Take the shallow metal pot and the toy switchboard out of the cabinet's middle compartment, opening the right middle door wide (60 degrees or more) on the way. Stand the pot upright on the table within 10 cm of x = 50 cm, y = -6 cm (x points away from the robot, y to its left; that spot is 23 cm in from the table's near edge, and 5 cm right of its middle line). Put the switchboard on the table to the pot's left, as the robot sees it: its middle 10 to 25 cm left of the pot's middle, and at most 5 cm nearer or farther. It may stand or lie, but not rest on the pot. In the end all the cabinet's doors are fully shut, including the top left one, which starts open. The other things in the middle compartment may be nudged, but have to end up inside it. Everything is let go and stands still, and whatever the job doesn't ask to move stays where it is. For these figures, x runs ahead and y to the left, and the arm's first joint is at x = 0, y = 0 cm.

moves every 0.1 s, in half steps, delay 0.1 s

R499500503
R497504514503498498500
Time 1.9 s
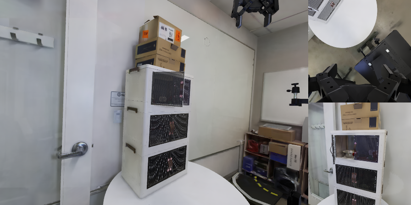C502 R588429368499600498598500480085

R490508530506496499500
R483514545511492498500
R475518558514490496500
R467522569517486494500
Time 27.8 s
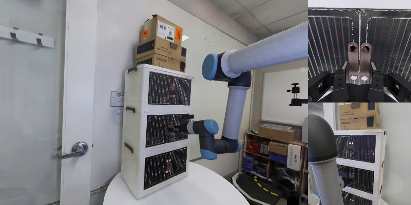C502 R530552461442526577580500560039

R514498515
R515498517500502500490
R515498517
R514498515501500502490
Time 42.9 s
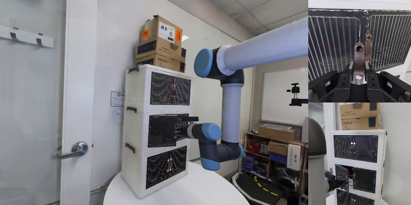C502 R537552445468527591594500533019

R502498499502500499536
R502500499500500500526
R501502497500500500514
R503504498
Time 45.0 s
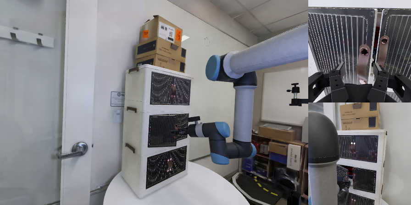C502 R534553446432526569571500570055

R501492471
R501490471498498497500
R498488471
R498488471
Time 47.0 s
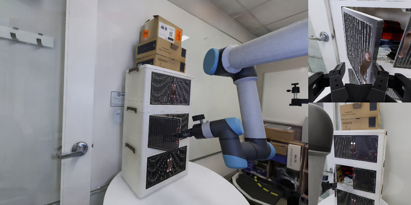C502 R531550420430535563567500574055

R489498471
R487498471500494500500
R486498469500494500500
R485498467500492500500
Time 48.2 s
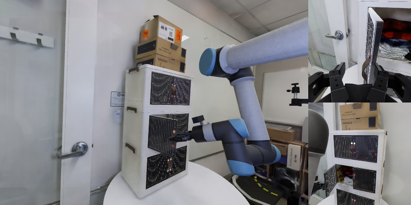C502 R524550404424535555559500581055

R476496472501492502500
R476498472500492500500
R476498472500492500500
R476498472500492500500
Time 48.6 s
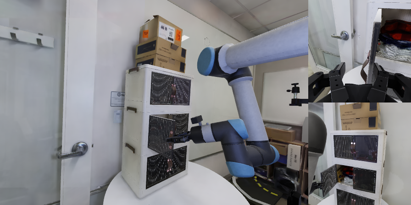C502 R520550400421534552555500584055

R480496479500494500500
R500496488500496500505
R518492498500498500505
R531490504
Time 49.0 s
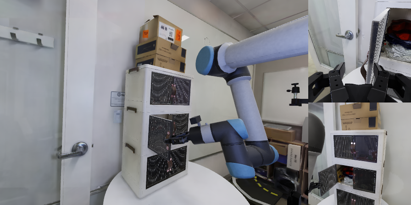C502 R518550396420535549552500585058

R532490506
R530488507
R529488506
R525484510503504501513
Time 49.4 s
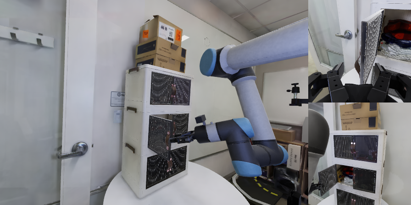C502 R524549397420535548552501586060

R522480517503510501513
R521476522504514502511
R521474522502514503500
R520476521502512503500
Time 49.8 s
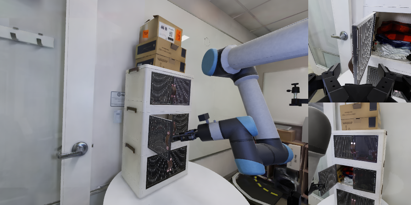C502 R528546399422534553557500582072

R520476521503512501512
R521476522503512501512
R521474522503512501511
R521474522501512502500
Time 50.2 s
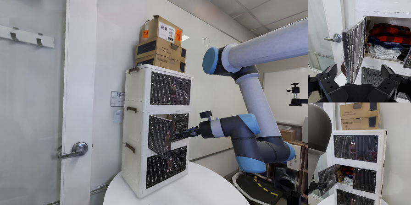C502 R531543402426533559563500578084

R520474521503512501500
R514482515503508501500
R505488509
R500494504
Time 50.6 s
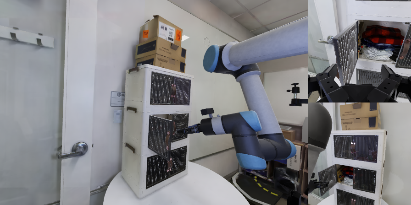C502 R534540405430532563567500574085

R500494504
R499494503
R499496503
R499496503
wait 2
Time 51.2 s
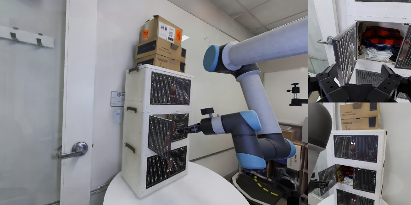C502 R534539405430532564567500574085

hold
R501504509500502500500
R503514536500510500500
R507528573499522498500
R509540607498532497500
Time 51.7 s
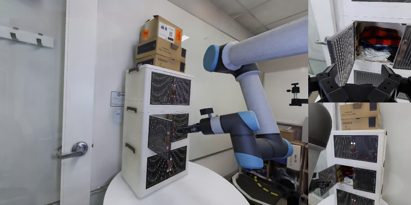C502 R535540409432532567570499571085

R511542632498540497500
R510536646502546499500
R509524652503550501500
R507514646504552502500
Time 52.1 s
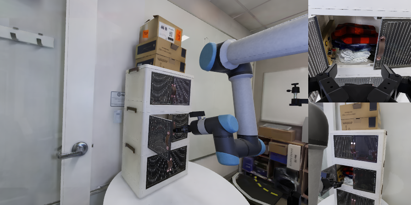C502 R537546434452532582586498551085

R504500633504550502500
R502488614507546503500
R501484589507538503500
R499484564506530506500
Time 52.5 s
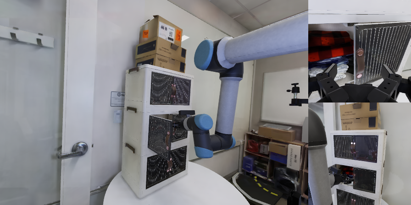C502 R538545458479528594597499523085

R499492536502518503500
R497500514501508502500
R497506499
R496504498
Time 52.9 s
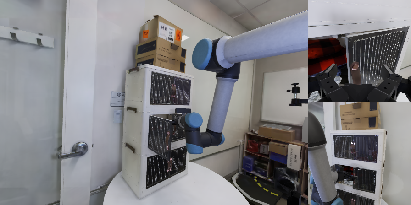C502 R538543465489526596599500512085

R498506497
R498506497
R499504498
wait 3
R499506510
R499508522
R501510532
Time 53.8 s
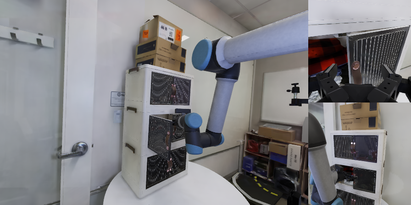C502 R538543465489526596599500512085

R502510534
R502510534
R504510533
R504510533
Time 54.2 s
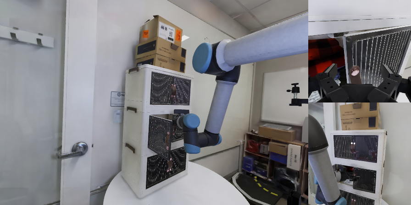C502 R537545471488526596599500512085

R505510532
R514508515
R526504496
R525504487
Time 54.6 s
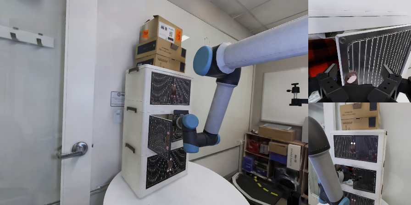C502 R538547475488526596599500512085

R525500487
R522498486500498500500
R527500479
R525498480500496500500
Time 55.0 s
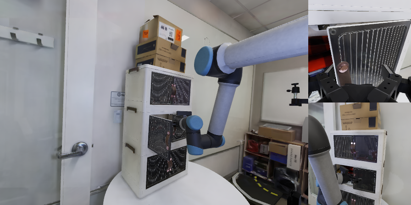C502 R542548471488526596599500513085

R526496482
R526496482
R526496482503498501500
R519494488
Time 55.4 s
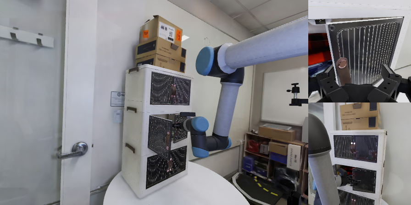C502 R546549467486527595599500514085

R520496490
R524498490500498500500
R531498486
R533498485
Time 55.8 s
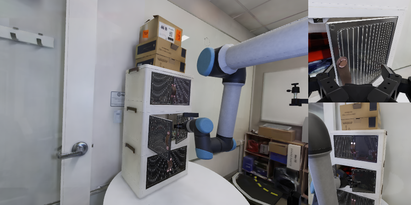C502 R549549464485526595599500516085

R531498486502498499500
R531498486
R531498486500496500500
R526500489
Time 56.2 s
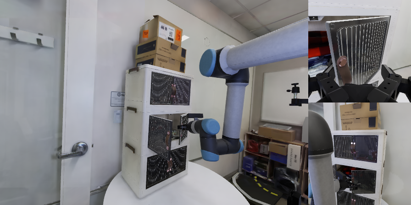C502 R554549461483526595598500517085

R527500490
R528498492
R533500489
R535502488
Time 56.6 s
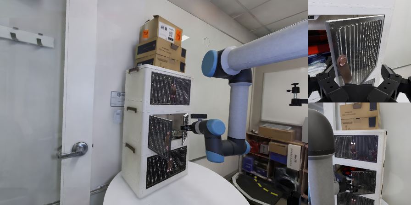C502 R559549459482526595598500518085

R535504488
R535504488
R535504488
R527504490
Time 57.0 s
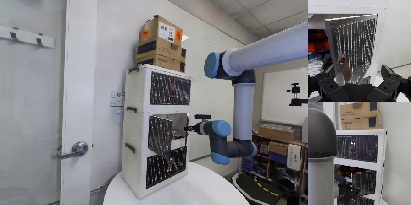C502 R564550457482526595598500518085

R528504492
R532502495500502500500
R538502493500504500500
R538504493500506500500
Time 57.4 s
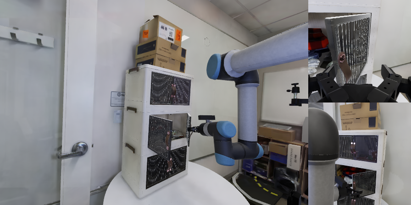C502 R569550455483526595598500518085

R535504492
R537504491500506500500
R537502491
R531502493500506500500
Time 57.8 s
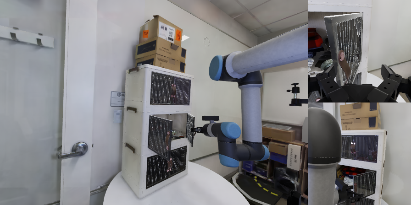C502 R575551454485526595599500515085

R533502496500506500493
R534502498500506500493
R538502498500506500494
R537500496499506498500
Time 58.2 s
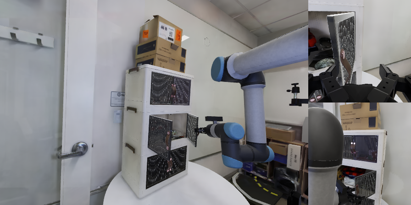C502 R580551454489526596599500512078

R537500496497508499500
R538500498497508499500
R533498501500506500500
R534494505500502500485
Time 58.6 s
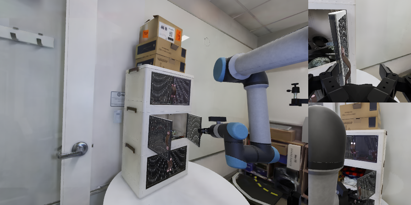C502 R586552453492528596600500508078

R533492508496500500485
R536490509493500500487
R534488510493500500500
R535488511494500499500
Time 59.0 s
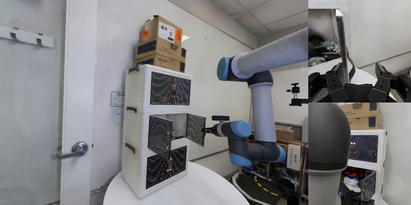C502 R591551454493530595600500508063

R533488512
R514490501497500499467
R494490490498500501467
R480490482500500500470
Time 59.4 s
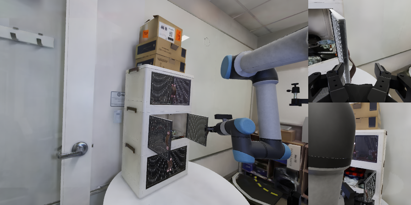C502 R595550454492533594600500508053

R475490482502500499485
R475490482
R477494481
R481492484
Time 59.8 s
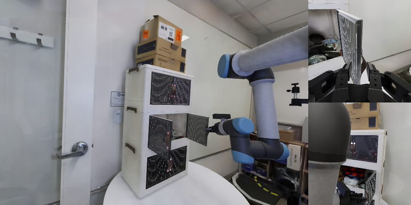C502 R591549451492533594600500508030

R483492487
R487494490
R483486492
R480480491
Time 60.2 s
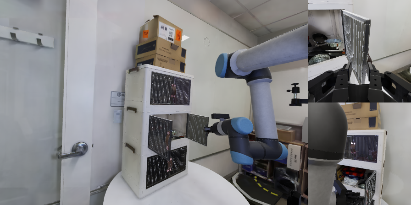C502 R588549448493533594600500508030

R475474490
R478474490
R476474491
R480476494
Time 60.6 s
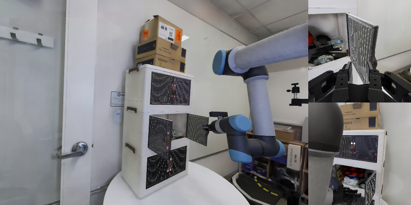C502 R584546446493533594600500508030

R488484496
R496490500
R501494502
R501494502
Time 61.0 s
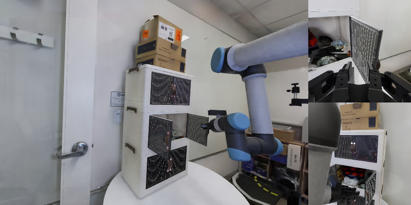C502 R582544445492533594600500508030

R501494502
R499494503
R501496502
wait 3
R494504506
R479520520494498499500
R454542540490496495500
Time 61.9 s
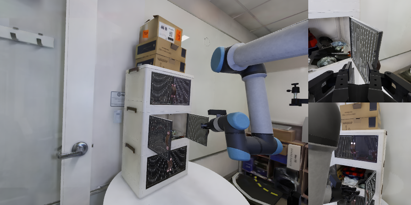C502 R581544446492533594600500508030

R430562557483492492500
R405572570481490488500
R388576574478488488500
R372576571477488486500
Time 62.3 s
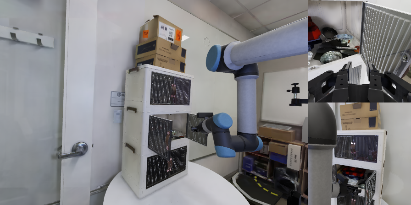C502 R568554457490542590599495513030

R364570565478486483500
R362560554480486482500
R368550541481486481500
R384538529483488484500
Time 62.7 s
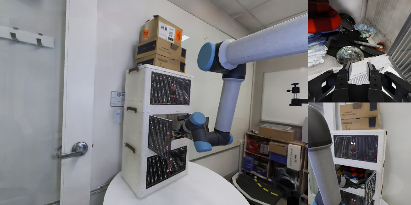C502 R544564469488555583597488522030

R410530518487490487500
R443520507490494492500
R476514499495498496500
R492510495
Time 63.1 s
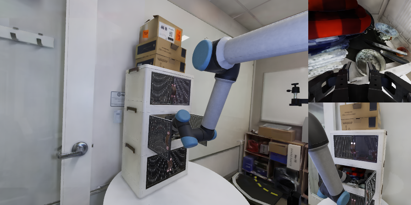C502 R529568473488561578594483528030

R498506497
R498508497
R500508496
R500508496
R500506496
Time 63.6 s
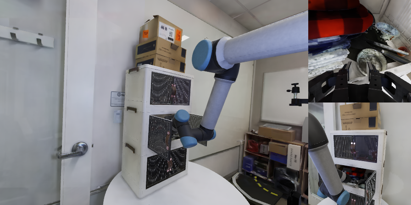C502 R529568473488562578594483528030

R501506497
hold
hold
hold
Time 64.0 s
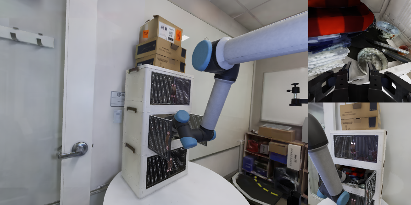C502 R529569472488562578594483528030

hold
R497506511500500500494
R496512521500500500494
R493516528500500500494
R496516528
